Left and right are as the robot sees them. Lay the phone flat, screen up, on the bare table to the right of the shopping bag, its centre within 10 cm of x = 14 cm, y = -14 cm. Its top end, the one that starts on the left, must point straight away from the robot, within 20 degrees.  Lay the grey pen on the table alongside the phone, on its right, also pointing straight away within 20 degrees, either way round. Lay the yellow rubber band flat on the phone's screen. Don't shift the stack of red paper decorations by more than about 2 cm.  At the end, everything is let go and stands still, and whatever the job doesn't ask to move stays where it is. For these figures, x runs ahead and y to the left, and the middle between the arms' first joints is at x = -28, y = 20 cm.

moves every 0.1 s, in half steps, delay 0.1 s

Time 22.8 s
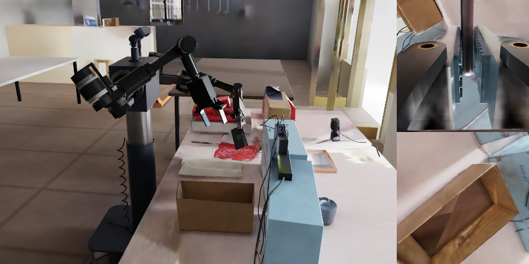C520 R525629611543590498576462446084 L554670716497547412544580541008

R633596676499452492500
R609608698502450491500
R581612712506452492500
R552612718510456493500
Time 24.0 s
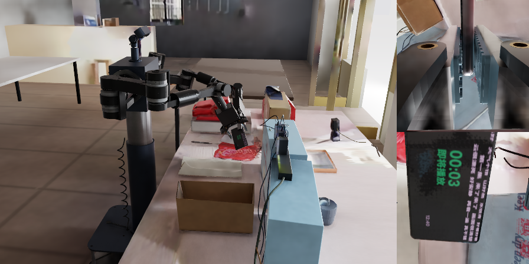C520 R551671701544580541588452499084 L554670716497547412544580541008

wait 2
L498492496497496498494
L496484492494490495493
L496482492494490495494
L496482495494490495494
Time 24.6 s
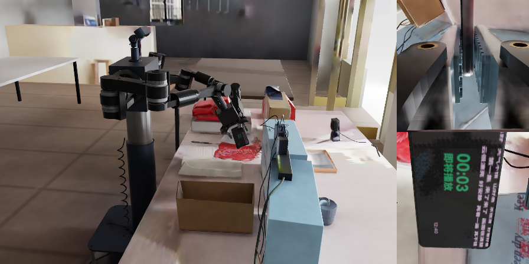C520 R551671701544580541588452499084 L554667715503544410544580541008

L493482492495494496494
L492482494
L494486495
L495490496
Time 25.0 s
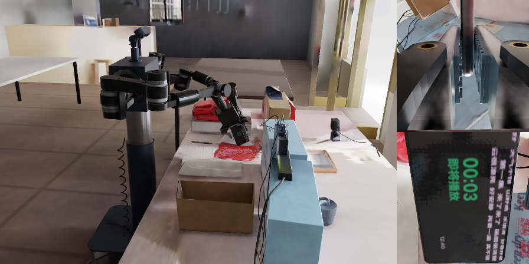C520 R551671701544580541588452499084 L552664714506542409544580540008

L497496498
hold
hold
hold
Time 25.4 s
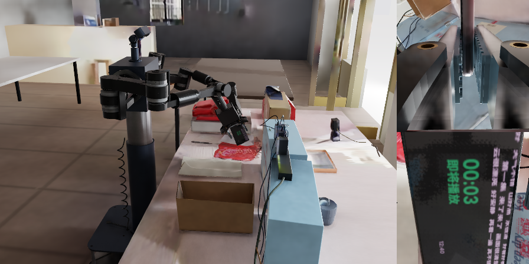C520 R551671701544580541588452499084 L552663713506542409545580540008

R499500502500500500495
R500500500500500500495
R500500500500500500495
R500500500500500500490
R500500500500500500490
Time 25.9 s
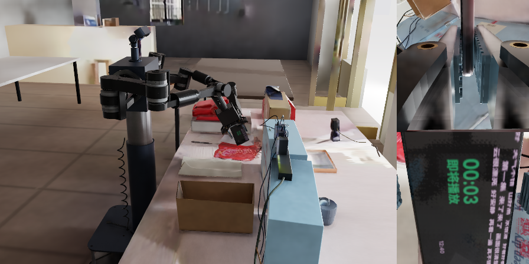C520 R551671701544580541588452499078 L552663713506542409545580540008

R500500500500500500490
R500500500500500500490
R500500500500500500495
R500500500500500500495
